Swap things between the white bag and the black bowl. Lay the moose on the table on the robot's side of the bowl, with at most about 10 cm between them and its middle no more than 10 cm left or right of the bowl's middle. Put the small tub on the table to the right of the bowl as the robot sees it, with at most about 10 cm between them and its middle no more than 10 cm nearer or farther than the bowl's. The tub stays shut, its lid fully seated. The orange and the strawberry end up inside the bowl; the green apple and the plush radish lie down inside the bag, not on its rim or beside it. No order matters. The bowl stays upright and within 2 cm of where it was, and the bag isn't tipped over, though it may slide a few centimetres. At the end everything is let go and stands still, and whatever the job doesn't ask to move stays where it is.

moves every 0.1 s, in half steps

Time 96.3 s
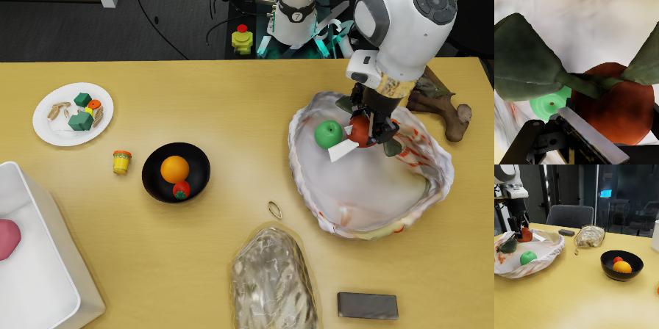C562 R572672363497600499535500406066e541552464

R563570470504498496490
R553576472501498494490
R537568475501498494490
R526564479
R516556482
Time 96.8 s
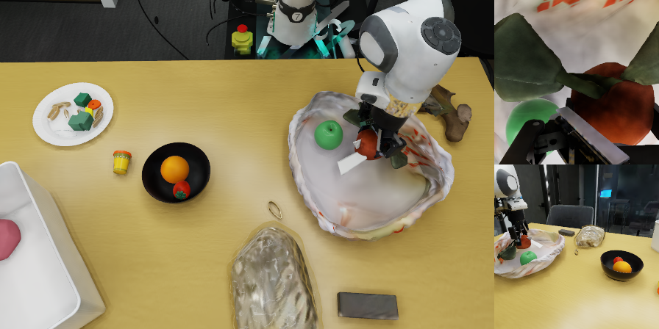C562 R579684361498600500536501407066e539557454

R512548482
R512536484
R511530487
R511526489
R509524489
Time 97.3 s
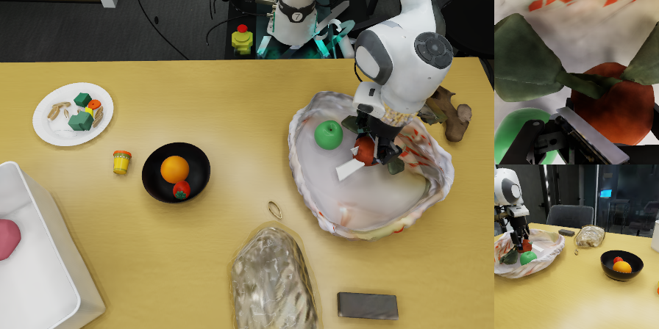C562 R579690360499600500537501407066e538560450

R509524489
R509520489
R509520489
R509522489
R509518489
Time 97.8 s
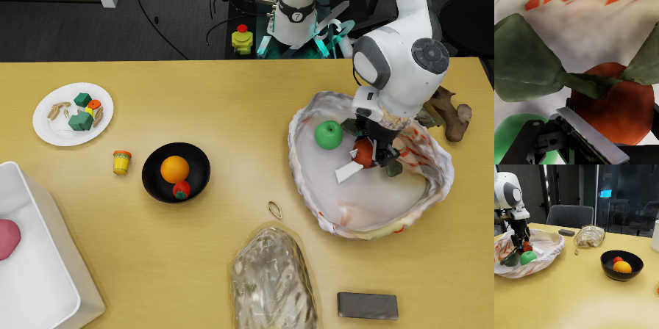C562 R579693360499600500537501407066e538561448

R509512491
R507508491
R507504489
R507504489
R507504489
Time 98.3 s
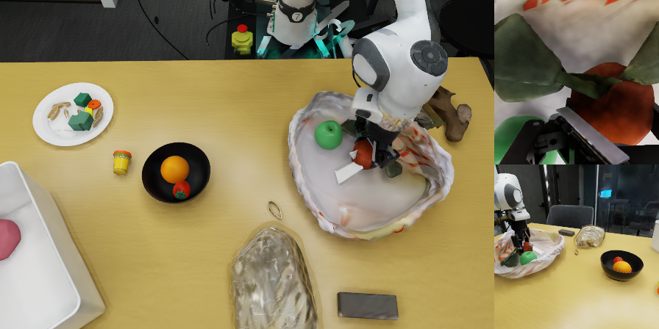C562 R580694360499600500536501407066e538561447

R507504491
R505504495
R504504498
hold
hold
